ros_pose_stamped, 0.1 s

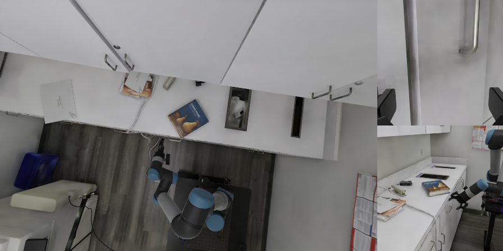R 451 426 -31, 72 -1 -70, -70 1 -72, 85. Camera 479 235 1349, 9 1 -100, 13 -99 0
pose: {position: {x: 0.4509, y: 0.4264, z: -0.0312}, orientation: {x: -0.648, y: 0.655, z: -0.276, w: 0.274}}
gripper: {position: 0.0848}

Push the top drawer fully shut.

finished: true
